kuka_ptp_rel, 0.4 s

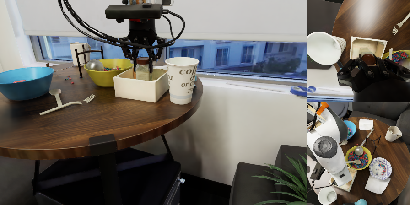R joints 17 9 -21 -120 4 129 -35, 565 -34 76, -1 0 -100, -48 88 0, 44. Camera 153 -481 245, 64 64 -42, 70 -72 -2

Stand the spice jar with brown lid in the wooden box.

PTP_REL {A1 0.15, A2 0.11, A3 -0.19, A4 0.22, A5 0.10, A6 -0.15, A7 -0.08}
GRIP(3.2)
